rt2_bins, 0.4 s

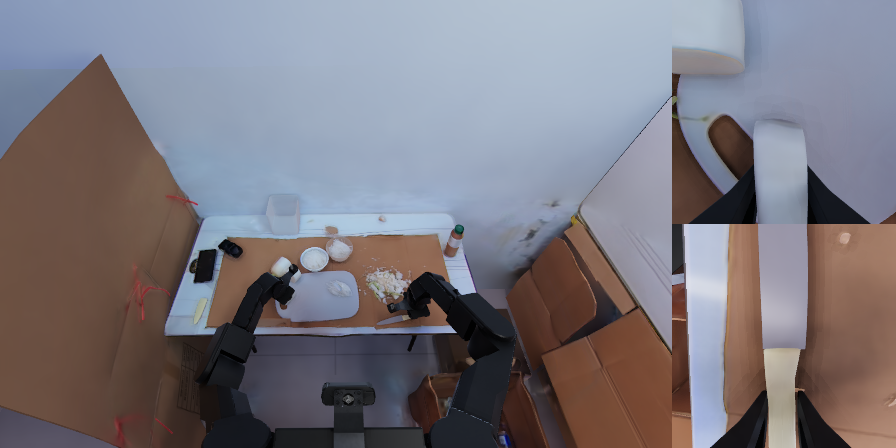R 504 -257 16, 0 0 -100, 98 20 0, 19. L 575 212 38, 27 -21 -94, -61 -79 0, 26. Camera -74 16 1183, 66 1 -75, 0 -100 -1

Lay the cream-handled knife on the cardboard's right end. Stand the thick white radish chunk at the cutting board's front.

0 128 128 144 128 128 127 238 127 129 138 129 128 128 218
